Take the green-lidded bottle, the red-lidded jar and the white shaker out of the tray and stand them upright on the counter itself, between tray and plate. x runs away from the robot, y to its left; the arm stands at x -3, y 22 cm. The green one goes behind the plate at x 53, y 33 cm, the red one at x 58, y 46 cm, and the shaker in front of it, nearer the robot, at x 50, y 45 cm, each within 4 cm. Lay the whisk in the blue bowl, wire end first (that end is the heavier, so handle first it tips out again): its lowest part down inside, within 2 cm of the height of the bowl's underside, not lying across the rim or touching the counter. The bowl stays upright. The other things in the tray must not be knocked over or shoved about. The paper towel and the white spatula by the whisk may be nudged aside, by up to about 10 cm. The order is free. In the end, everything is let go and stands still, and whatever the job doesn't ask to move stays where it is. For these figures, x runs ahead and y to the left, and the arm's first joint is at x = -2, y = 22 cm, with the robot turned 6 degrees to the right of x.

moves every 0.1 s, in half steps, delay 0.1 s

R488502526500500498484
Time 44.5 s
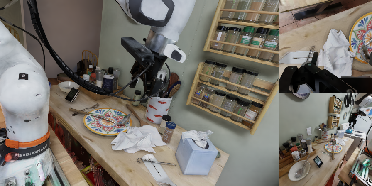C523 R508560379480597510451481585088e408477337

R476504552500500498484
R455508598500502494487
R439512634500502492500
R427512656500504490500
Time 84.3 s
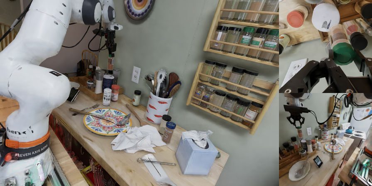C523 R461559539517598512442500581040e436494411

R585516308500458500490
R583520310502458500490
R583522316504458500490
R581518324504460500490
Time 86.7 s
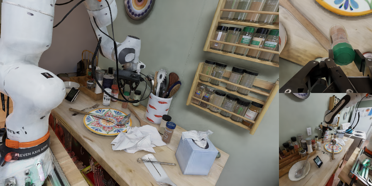C523 R498603481503598519402499520040e442478384

R490524496
R490520496
R490518496
R492512496504500498525
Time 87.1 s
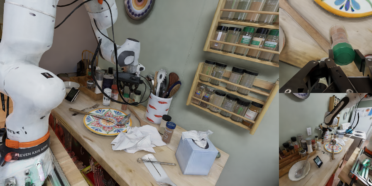C523 R498606481503598519402499520040e443479386

R492510496504500498525
R492506496504500498525
R490504496504500498518
R490506494504498498509
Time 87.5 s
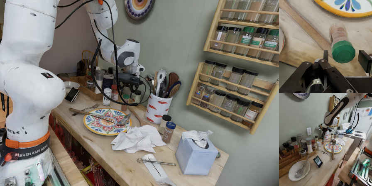C523 R498607481503598519402499521061e443479386

R490506494
R490506492
R494504492
R498500492
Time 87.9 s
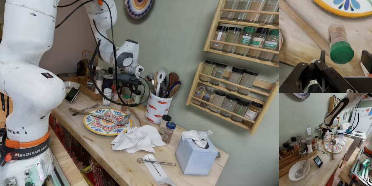C523 R497608481504598520402500520065e443479386

R500496494
R500494496
R500494498
R498496498
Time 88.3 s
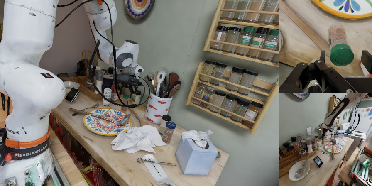C523 R497608481504598521402500520065e443479386

hold
hold
hold
hold
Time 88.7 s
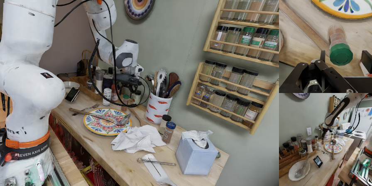C523 R497607480504598521402500520065e443478384

hold
R500474498
R498446494498502500500
R490416478496516502500
R484392460494528504500
R492394434492540504466
R502406414492546504466
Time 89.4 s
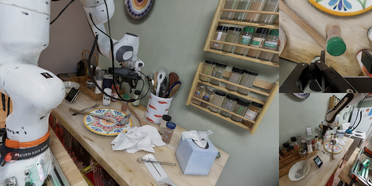C523 R495597479504598521404498527064e440476378

R527442386490550504470
R545470368490552506480
R567498348490556506490
R581514338488560506500
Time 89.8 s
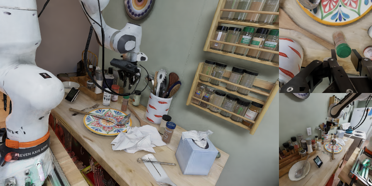C523 R499587465505598518413495549032e434473366

R587520332488562506500
R587522330488562506500
R587520332488562506500
R585520334488562508500
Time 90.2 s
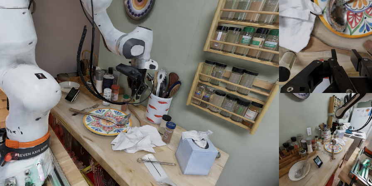C523 R512590441505599512431495572031e433472359

R585518336488560508500
R587518336488560508500
R589520338488562508500
R591524338488562508500
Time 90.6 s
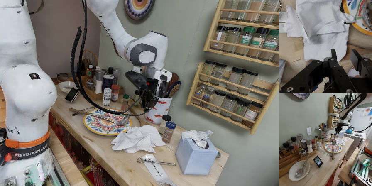C523 R525593417504600508456494590031e434472357

R591542342486562508500
R593558345484564510500
R589578362486548508500
R585592380486532506500
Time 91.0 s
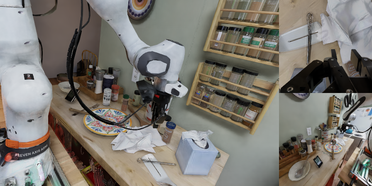C523 R536598393501600505485495599031e438473357

R572596410490518502500
R562594432492508502500
R550578456494504500500
R540562470
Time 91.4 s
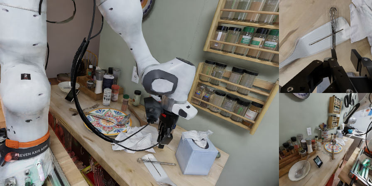C523 R543611380500600502495498600031e449475363

R534546484
R528536490
R526524492
R524514494
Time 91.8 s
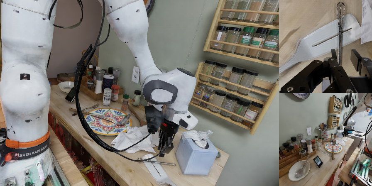C523 R544618378499600501496499600031e455477366

R522508496
R522506496
R520504496
R520506496
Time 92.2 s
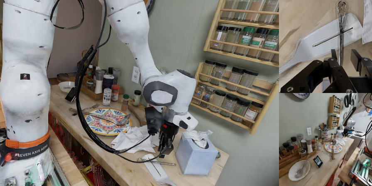C523 R545619377500600501496499600031e456478367

R518506496
R514506496
R508504496
R504502498
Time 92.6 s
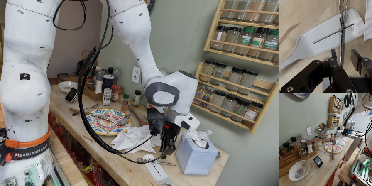C523 R547619377500600500496500600031e457479368

hold
R498496500
R496496500
R496496500
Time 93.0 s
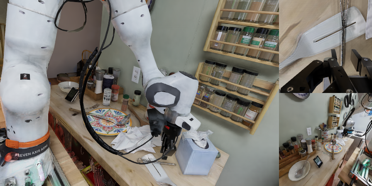C523 R548620377500600500496500600031e458479369

R496496502
R496496502
R496496502
R496496502
R496496502
R496496502
R496498502
R494500502
R494500500
R494502500
R496500500
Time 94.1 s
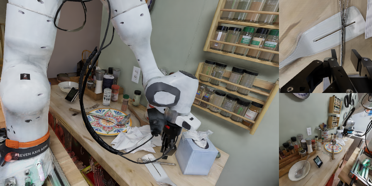C523 R548619377500600500496500600031e458479368

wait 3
R504504500
R508508502
R512512502500498500500
R516516504
R522520504
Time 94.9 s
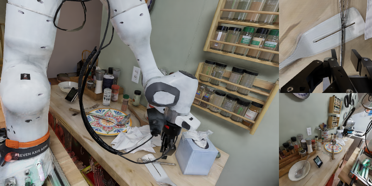C523 R547619377500600500495500600031e457479368

R526524504
R532526506
R534526506498498500500
R536528508
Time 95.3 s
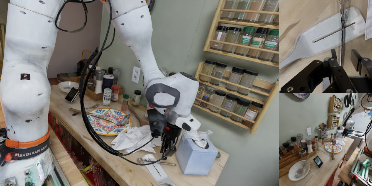C523 R548620377500600501495499600031e459479369

R536528508
R536528508
R536528508498498498500
R538528506
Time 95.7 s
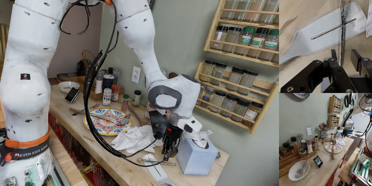C523 R550622378499600500494499600031e461481371

R534526506
R530528504
R526530502
R526532502
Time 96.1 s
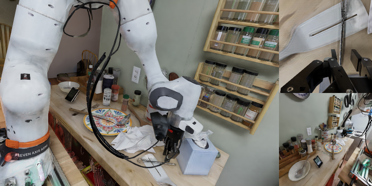C523 R552624379500600500493500600031e463482373

R524534502
R526536502
R526536500
R526536500
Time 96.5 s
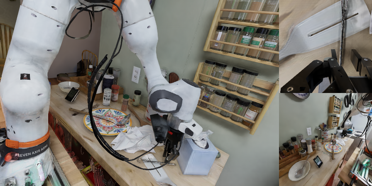C523 R552627379500600500493500600031e465483374

R524532500
R522530500
R520530502
R520530502
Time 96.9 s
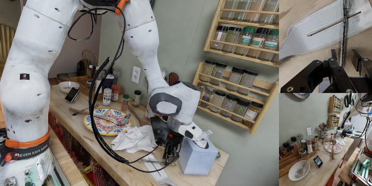C523 R553629379500600500493500600031e467485375

R520530502
R520532500
R520532500
R520532500
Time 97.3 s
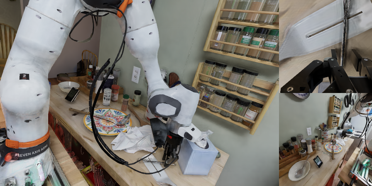C523 R553631379500600500493500600031e468486376

R520532500
R520532500
R520532502
R520532502
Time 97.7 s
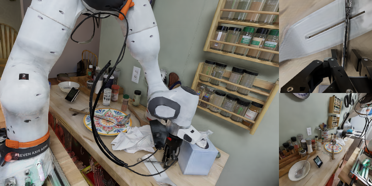C523 R553633379500600500493500600031e470487377

R518536500
R516536500
R500500500
hold
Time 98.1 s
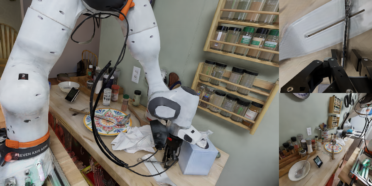C523 R554633379500600500493500600031e470487376

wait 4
R500500500500500500468
R500498500500500500468
R500478500500500500471
R500460498500500500481
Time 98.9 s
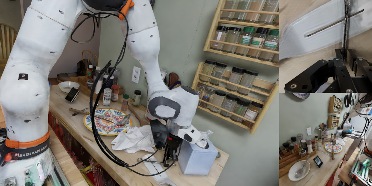C523 R554633379500600500493500600013e469486376

R496426500500502500491
R490398500502502502494
R480368504502502502494
R472350512502502502494
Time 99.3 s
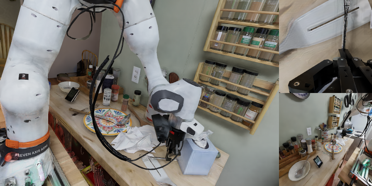C523 R555624379501600499493501600006e464483373

R472386512
R474430510
R480474504
R486500500
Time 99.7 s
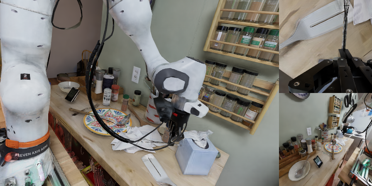C523 R553606381502600501493500600006e453477366

R492508498
R496506500
hold
hold
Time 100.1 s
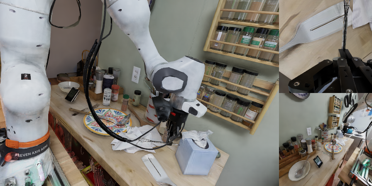C523 R551607381501600501493500600006e452476365

R504502500
R506502498
R506500498
R506500500
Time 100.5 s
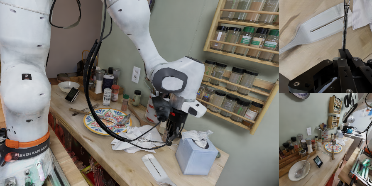C523 R550607381501600500493500600006e452476365

R506498500
R504500502
R502500500
hold
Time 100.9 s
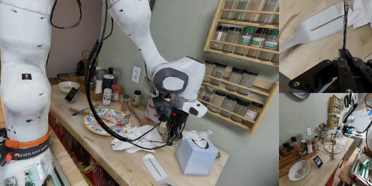C523 R551607380501600500493500600006e452476365

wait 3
R478488518502494500494
R456478534502490500494
R418460562504484498494
R384444583504480496494
R355438599506476494494
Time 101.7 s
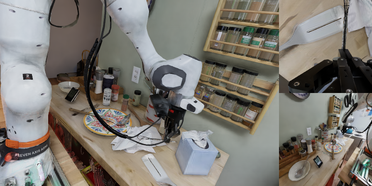C523 R547605385500600499488501599006e449476364

R339436603508474494494
R331444603510474494494
R329454599510474494494
R331468595508472494494
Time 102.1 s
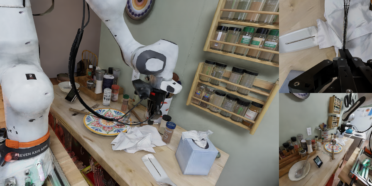C523 R528598402501600501475500597006e435473356

R333478593508472492494
R337486593506474492494
R339492593506474492494
R341496595508474494494
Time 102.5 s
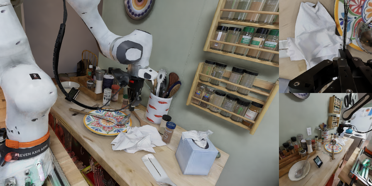C523 R505594418503600503462499592006e424473348

R343498597508474494494
R347498599510476496494
R349500601510476496494
R351502601512476496494
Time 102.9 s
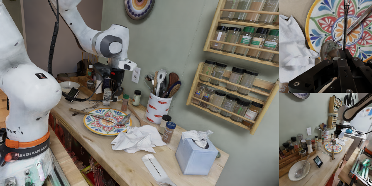C523 R482594434505600504448500586006e419473344

R353504603510476496494
R353504603510476496494
R355506607510476496494
R357506613508476498494
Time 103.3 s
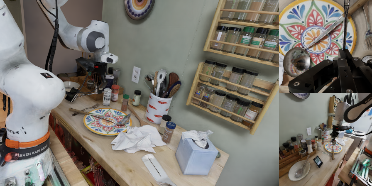C523 R460593448508599507437499578006e418473345

R357506617508478500494
R357508619506478502494
R355510621506476502494
R355512623506476502494
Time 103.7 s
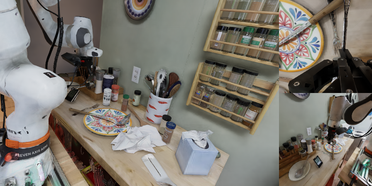C523 R438592464509599511427499569006e419473353

R357512623506474500494
R357512623504474500494
R355512625504474500494
R353512625504474500494
